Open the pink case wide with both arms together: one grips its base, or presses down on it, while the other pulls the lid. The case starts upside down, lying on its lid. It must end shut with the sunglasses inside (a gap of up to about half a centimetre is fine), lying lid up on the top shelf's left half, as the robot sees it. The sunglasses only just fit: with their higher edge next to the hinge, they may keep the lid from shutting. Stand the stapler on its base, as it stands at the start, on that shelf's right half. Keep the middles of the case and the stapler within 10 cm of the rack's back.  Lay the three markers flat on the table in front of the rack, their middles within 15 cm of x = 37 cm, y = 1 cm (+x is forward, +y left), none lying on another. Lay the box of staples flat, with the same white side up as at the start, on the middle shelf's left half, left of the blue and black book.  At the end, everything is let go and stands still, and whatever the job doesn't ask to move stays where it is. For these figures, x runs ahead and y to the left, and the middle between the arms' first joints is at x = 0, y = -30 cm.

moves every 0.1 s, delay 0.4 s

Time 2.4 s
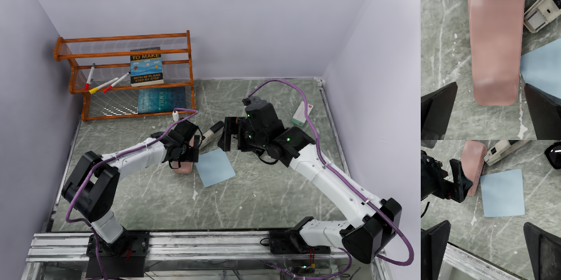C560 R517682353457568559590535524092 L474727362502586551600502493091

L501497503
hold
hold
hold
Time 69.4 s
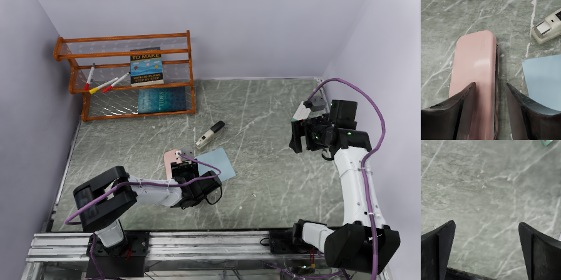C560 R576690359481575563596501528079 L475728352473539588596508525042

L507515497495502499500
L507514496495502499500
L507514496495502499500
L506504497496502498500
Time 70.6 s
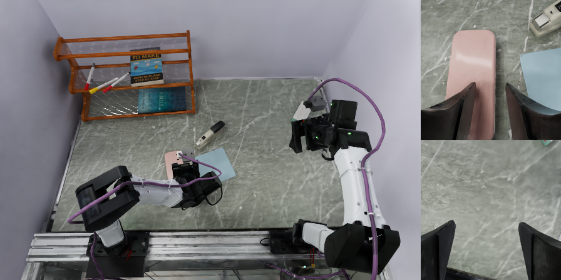C560 R576690359481575563596501528079 L476728351475542587597508524044

L493494495512499499500
L497489499512499497500
L499488499511499497513
L497489499511499497513
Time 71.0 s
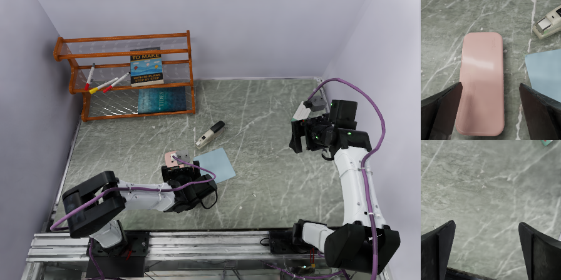C560 R576690359481575563596501528079 L472726348477540589597506523078

L496490498511499498509
L496491497510499498500
L498489499509499498500
L501488501507499498500
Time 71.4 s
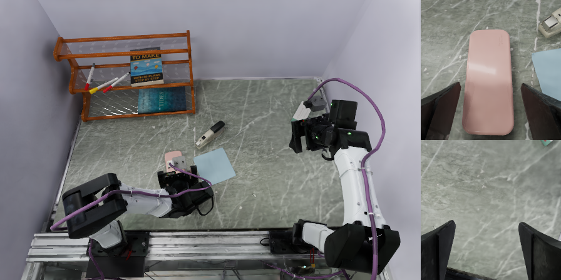C560 R576690359481575563596501528079 L470727346477534591597505523087

L501489501506499499500
L501489501505499499500
L501490501504499500500
L501490501504500500500
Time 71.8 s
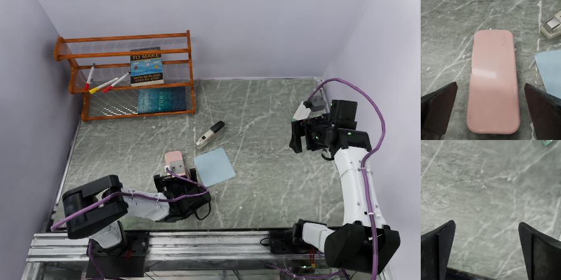C560 R576690359481575563596501528079 L469728345477530593597503523091

L501491500504500500500
L501493500
L500497500
hold
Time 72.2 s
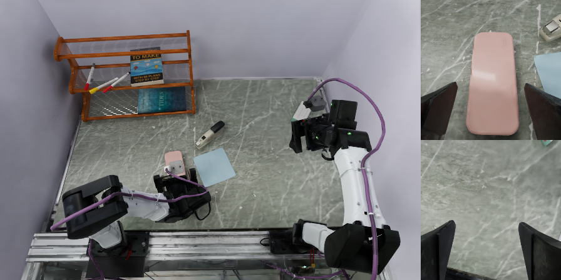C560 R576690359481575563596501528079 L469727346477528593597502524091

L498502500
L499503500
L499502500
hold
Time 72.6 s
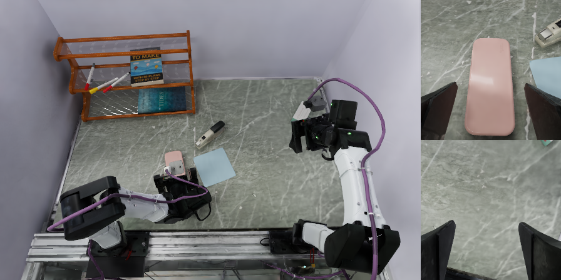C560 R576690359481575563596501528079 L469724346477525594597500524091

hold
hold
hold
hold
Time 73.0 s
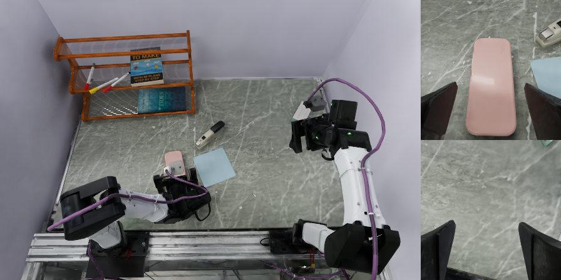C560 R576690359481575563596501528079 L469724346477525594597501524091

L501509499
L501516498
L501523498
L501523498
L503517499
L505512499501501496500
L504510499501501495500
L504511499501501496500
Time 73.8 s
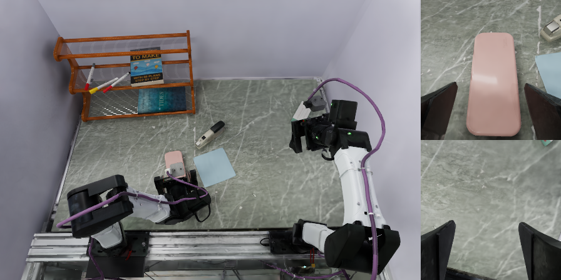C560 R576690359481575563596501528079 L468730345476525594597505524091

L504511499500500497500
L505510500
L504506500
L504503500501500497500
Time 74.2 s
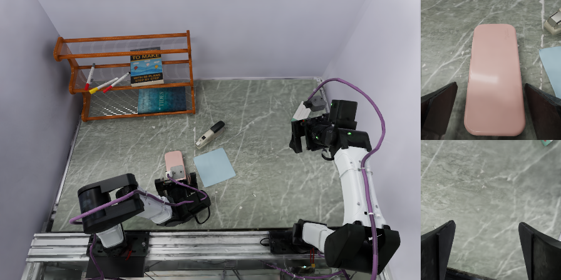C560 R576690359481575563596501528079 L468733345477525594597503523091

L505501500501501497500
L504501500501501497500
L503502500500500498460
L501502499500500499460
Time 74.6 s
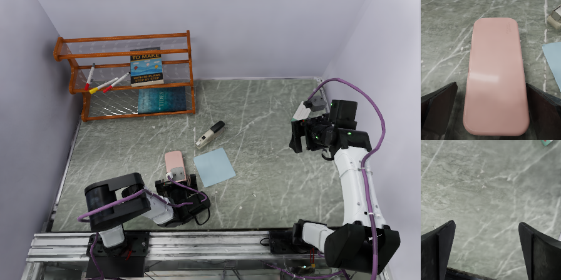C560 R576690359481575563596501528079 L468735345477525594597504523091

L501502499499500500460
L500501499499500501460
L501501499499500501460
L500501499499500501460
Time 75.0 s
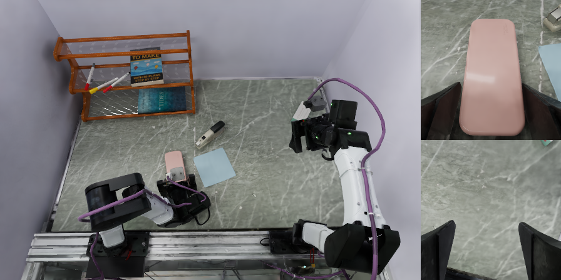C560 R576690359481575563596501528079 L469735345478525594597500523070

L501499499
L501497500
L501497500
L501498500
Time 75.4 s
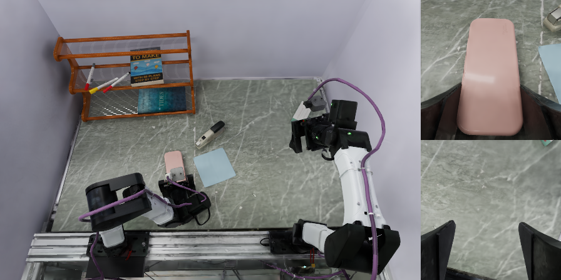C560 R576690359481575563596501528079 L469735345477525594597500523070

L501498500
L501497500
L501497500
L501497501
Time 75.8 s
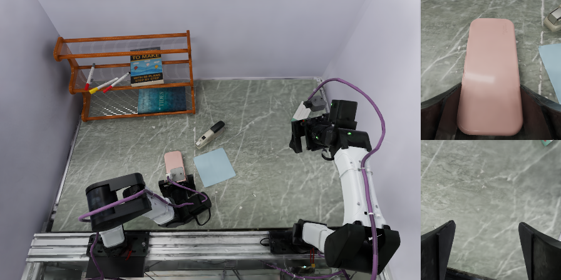C560 R576690359481575563596501528079 L469735345477525594597500524070

L501497501
L501498501
L501498501
L501499501
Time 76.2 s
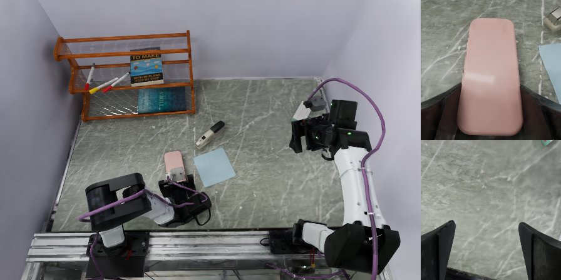C560 R576690359481575563596501528079 L469735345477525594597501524070

L501499501
L502499501
L502499501
L502481501
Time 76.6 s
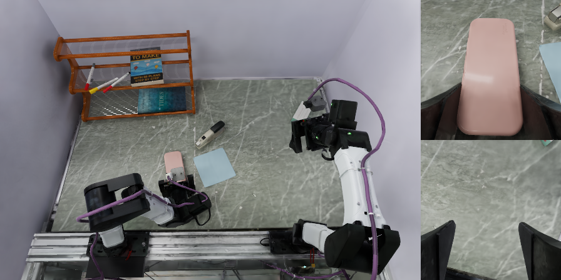C560 R576690359481575563596501528079 L469735345477526594597502523070

L502463501
L499442503
L494430506
L478436513500500504490
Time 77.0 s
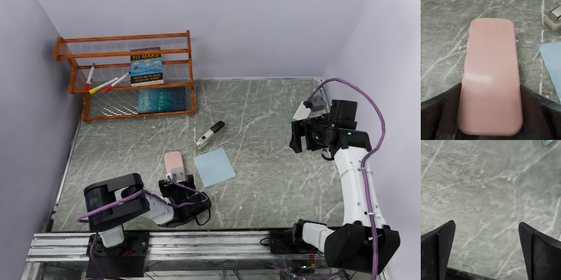C560 R576690359481575563596501528079 L469735344477526594597502523070

L463445521499500507490
L453455529498501509490
L453460532498503509490
L458463534498506508490
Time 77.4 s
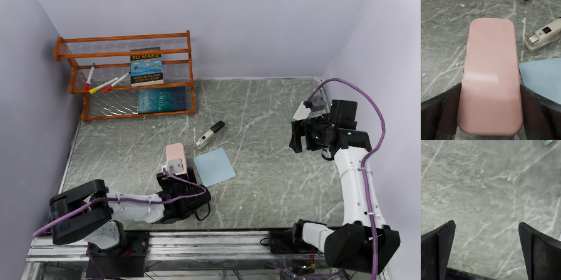C560 R576690359481575563596501528079 L471714346482525595598492521070

L463462535499508506490
L467458537500509504490
L471450539501510502490
L473444541502511500490
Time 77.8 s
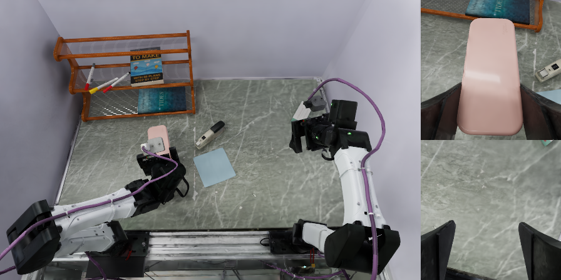C560 R576690359481575563596501528079 L456700354477525594597496525070

L472444541502511500490
L472448540502511500490
L473450540502511500490
L474452541501512500490
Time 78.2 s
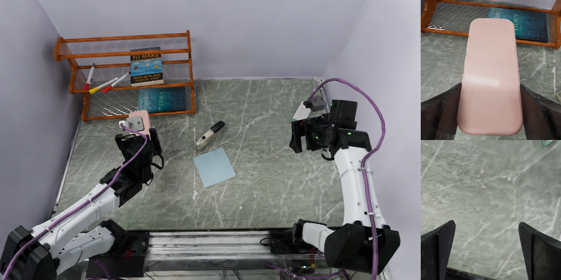C560 R576690359481575563596501528079 L439687366476527593597501524070

L473451541502512500490
L475452539503511500490
L478454537503511499490
L485461537503510499490
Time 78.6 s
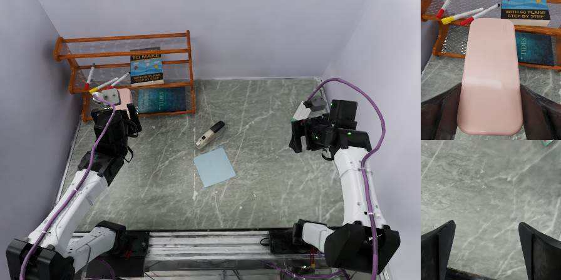C560 R576690359481575563596501528079 L427674375478527594597501523070

L488465538504509499490
L494474539504507499490
L498479540505506499490
L501483530505504499490
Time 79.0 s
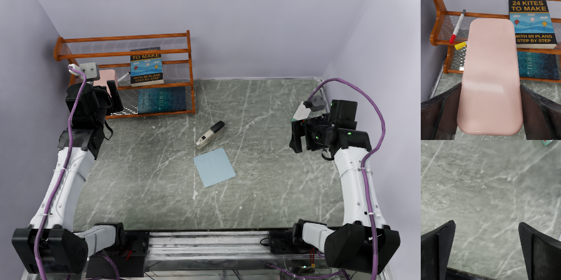C560 R576690359481575563596501528079 L414660387482529594598501518070

L501484520506503500490
L501483511507502500490
L500480509508502500490
L500480509508502499490
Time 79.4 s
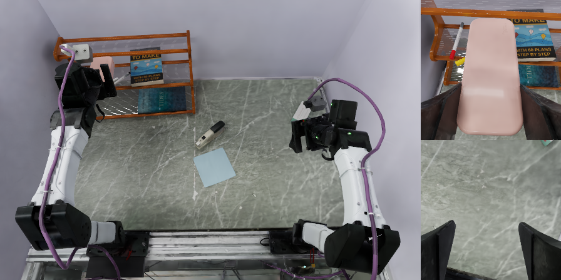C560 R576690359481575563596501528079 L413657397487531594599501514070

L500480509508502499490
L500481509508502499490
L499485508507501500490
L500489507505500500490
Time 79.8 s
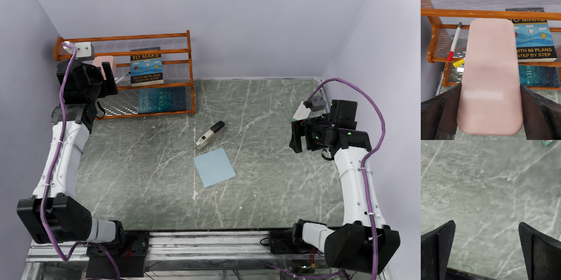C560 R576690359481575563596501528079 L413658397487532594599501513070

L500493505504500500490
L500496502
L500498500
hold
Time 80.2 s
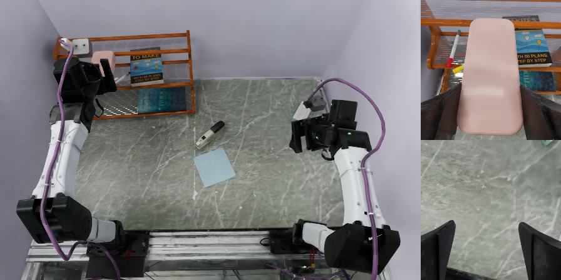C560 R576690359481575563596501528079 L413655399489528595599500512070

L500503498
L500503498
L500504498
L500504498
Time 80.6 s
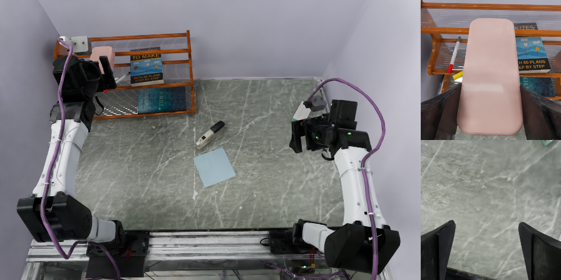C560 R576690359481575563596501528079 L413653400489524596599500511070

L500504498
L500504498
L500503498
L498504513
L497504528
L495504542
L494501552
L494495544502499500490
L495489542504499500490
L494487542505499500490
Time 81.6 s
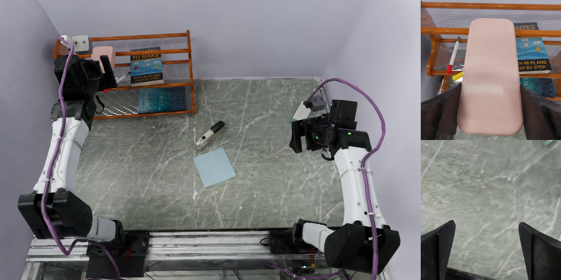C560 R576690359481575563596501528079 L412655405489527596599500511070

L495486540505499500490
L494492542504499500490
L494495541
L495494535
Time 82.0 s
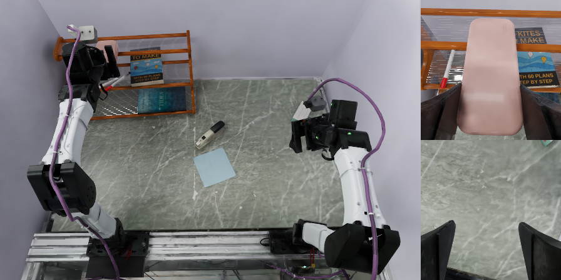C560 R576690359481575563596501528079 L411657417489528595599500512070

L496497529
L496501523
L497502516
L497507513
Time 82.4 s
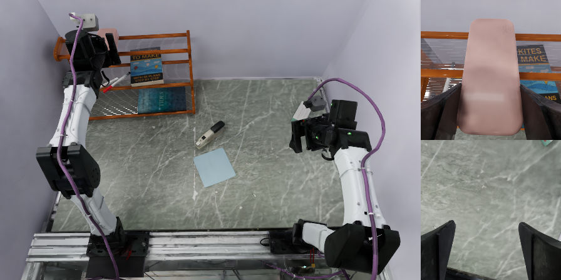C560 R576690359481575563596501528079 L410655432489523597599500512070

L498512510
L498511508
L498511508
L498509506
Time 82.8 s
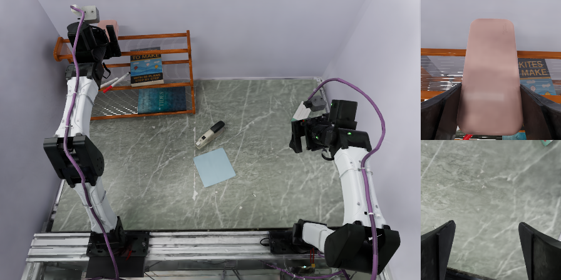C560 R576690359481575563596501528079 L409655438488522597599500512070

L498507506
L498509506
L498510506
L498511506
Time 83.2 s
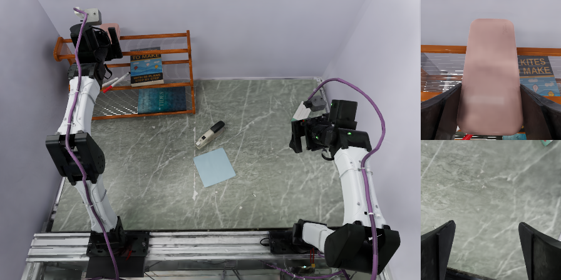C560 R576690359481575563596501528079 L409659439489524596599500512070

L498510505
L498509505
L498508505
L498509504500499499523
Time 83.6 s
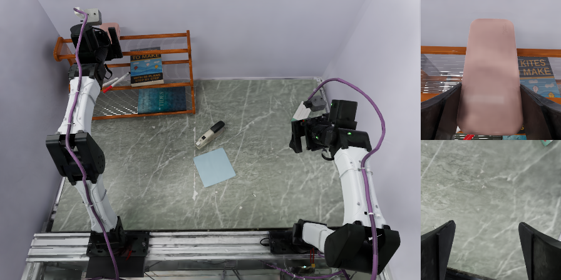C560 R576690359481575563596501528079 L409659439489523597599500512070

L498509504500499499523
L498507502500499499522
L499508500
L499511499496499500500
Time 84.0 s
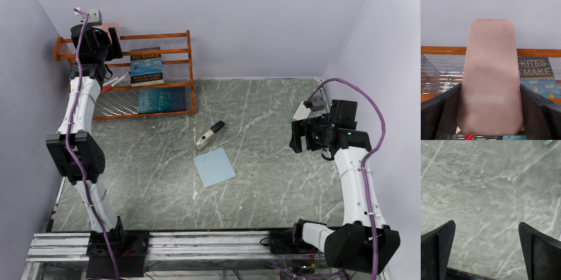C560 R576690359481575563596501528079 L409659440489523597599500512070

L500512499495499500500
L500510499496499500500
L500507498496500500500
L501502498497500500500
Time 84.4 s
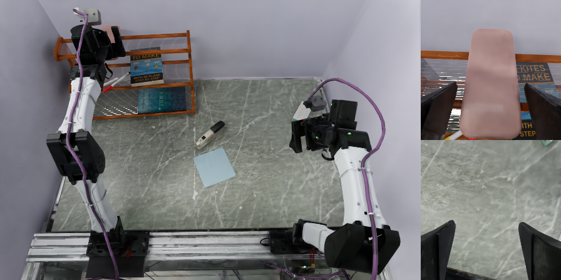C560 R576690359481575563596501528079 L408658441488519597599499512091

L501498498
L501496498
L501494499
L501492499
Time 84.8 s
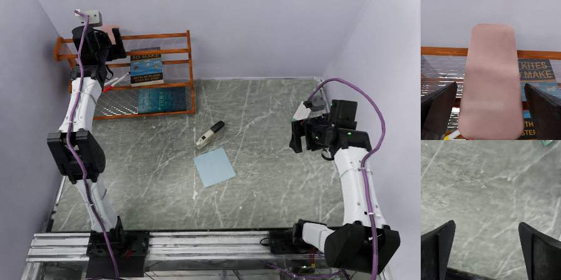C560 R576690359481575563596501528079 L408661441488522597599499512091

L501492499
L501492499
L501491500
L500491500
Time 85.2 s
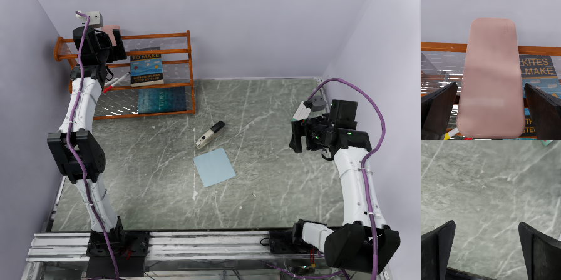C560 R576690359481575563596501528079 L408662441488524596599499512091

L500494500
hold
L501503500
L501503500
L501502500
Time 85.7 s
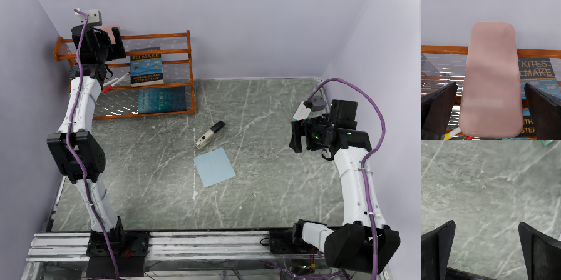C560 R576690359481575563596501528079 L408659441488523597599499512091

L501502500
L501503500
L501502500
L501502500
L501503500
L501502500
L502501487
L504500473
L505497460
L506483451
L507482445
L507477443504500500500
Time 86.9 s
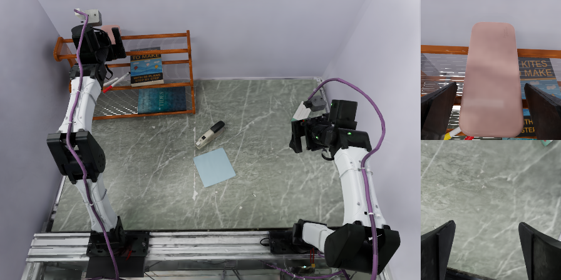C560 R576690359481575563596501528079 L408663439488525596599500512091

L519481443505504500500
L530485446507508500500
L545499461507514500500
L557512475506519500500
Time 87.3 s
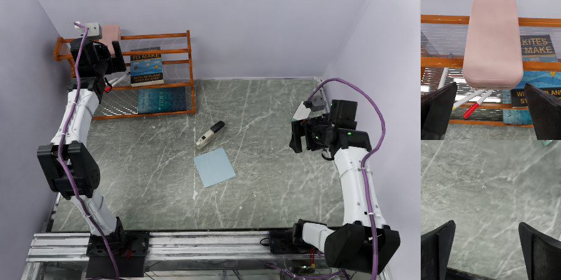C560 R576690359481575563596501528079 L410665423488529595599500513091

L564521487506522500494
L565525490506524500494
L565522489507524500493
L564514488509525500500
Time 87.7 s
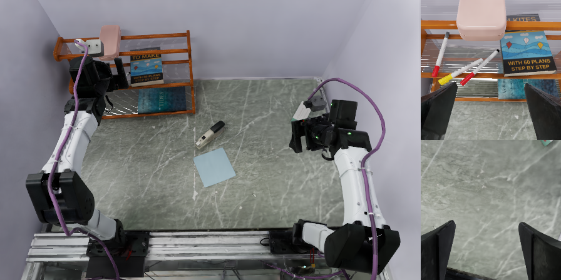C560 R576690359481575563596501528079 L417666409493529596600500507091

L565509488511525500495
L565509487512525500500
L565512487511525499495
L565516488510525499500
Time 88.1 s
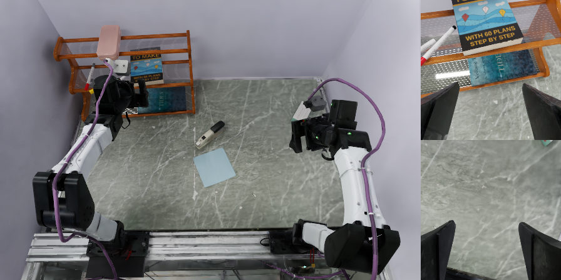C560 R576690359481575563596501528079 L436682404513534593599498487085

L565520490509525499495
L566526489507525500500
L566528487507525500495
L565526486507525499500
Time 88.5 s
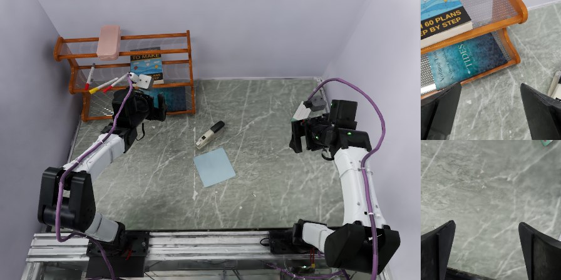C560 R576690359481575563596501528079 L455691399534531589594497465080

L559522487507524498495
L553519488507522498500
L546515489508518498500
L543514488508516498500
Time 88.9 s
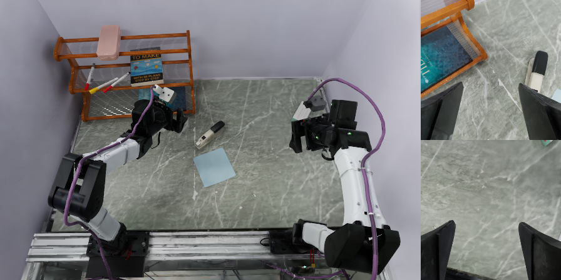C560 R576690359481575563596501528079 L476704394555531578582497443074

L536513488508511498500
L530514488507508498500
L519506492506505498500
L510499497506503498500
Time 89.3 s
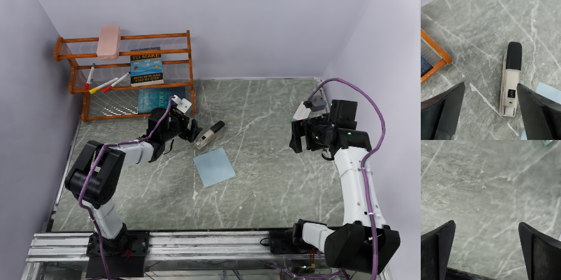C560 R576690359481575563596501528079 L490714391567530568572497430071

L504492501506501498500
L502491502506501498500
L501493501504501499500
L500495500503501499500
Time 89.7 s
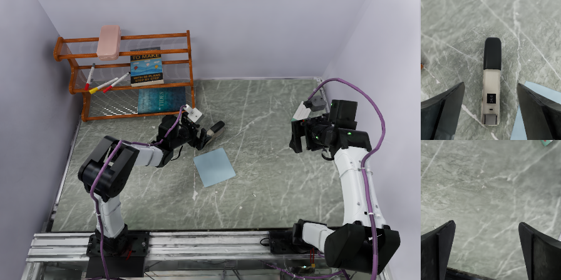C560 R576690359481575563596501528079 L497720387572529563567497426071

L501497499
L501498499
L501498499
L501498499
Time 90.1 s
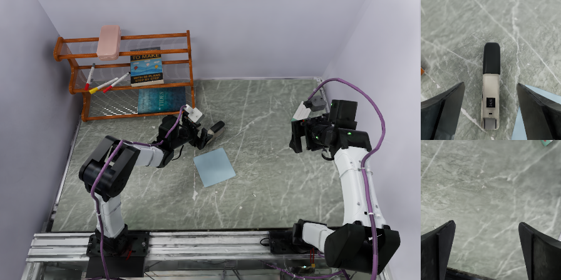C560 R576690359481575563596501528079 L498718388572526564567498426071

hold
hold
hold
L501509499
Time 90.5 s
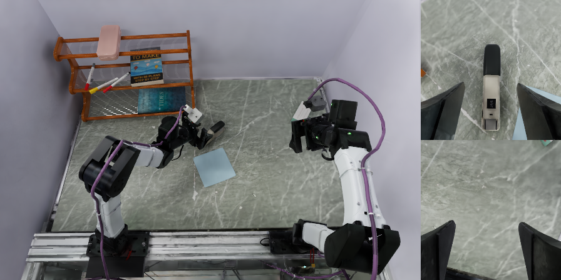C560 R576690359481575563596501528079 L498718388572525564567499425071

L501517499
L500525500
L500530500
L500527501
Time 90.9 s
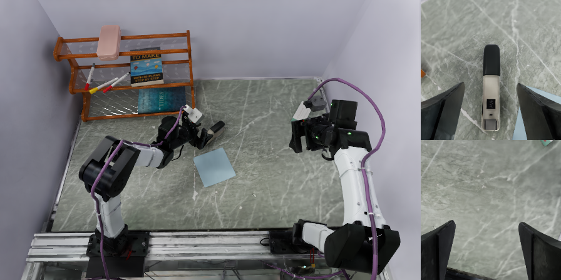C560 R576690359481575563596501528079 L498718388573525564566500425071

L501520502
L501514502
L501510502
L501508502
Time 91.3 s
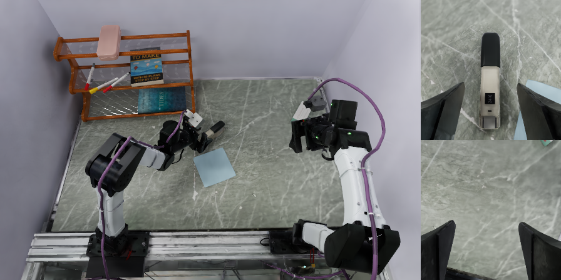C560 R576690359481575563596501528079 L498727387573527563566498425071

L501508502
L501509501
L501509501
L501506501
